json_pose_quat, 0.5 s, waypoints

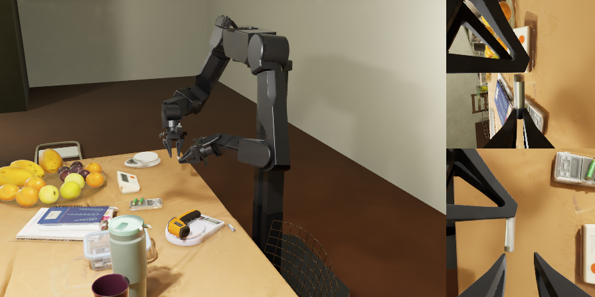R 401 -54 132, 8 43 -90, 100 0 9, 29. L 388 3 126, 85 -32 -42, -45 0 -89, 6. Base. Camera 833 1705 817, -32 -88 -34, -94 34 0
{"right": {"position": [0.401, -0.054, 0.132], "rotation": [0.125, -0.682, -0.696, -0.185], "gripper": 0.029}, "left": {"position": [0.388, 0.003, 0.126], "rotation": [0.268, -0.533, 0.655, -0.464], "gripper": 0.006}, "base": [0.000, 0.000, 0.000]}

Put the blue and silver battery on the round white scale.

{"right": {"rotation": [0.127, -0.683, -0.695, -0.184], "gripper": 0.030}, "left": {"position": [0.393, 0.000, 0.126], "rotation": [0.293, -0.544, 0.637, -0.461], "gripper": 0.002}}
